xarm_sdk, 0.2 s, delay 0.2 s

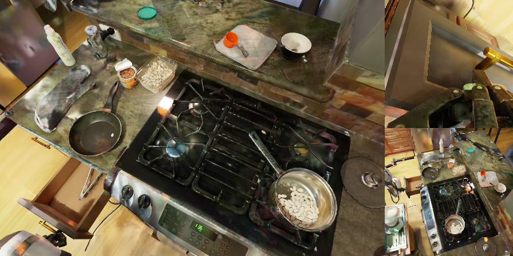R 101 458 112, 36 28 -89, -60 80 1, 0. Camera 319 41 987, 42 21 -88, 49 -87 3
arm.set_servo_cartesian([100.7, 458.4, 111.6, 179.3, 27.3, -143.7])
arm.set_gripper_position(4)

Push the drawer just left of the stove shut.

arm.set_servo_cartesian([230.6, 468.7, 114.6, 181.0, 34.1, -161.3])
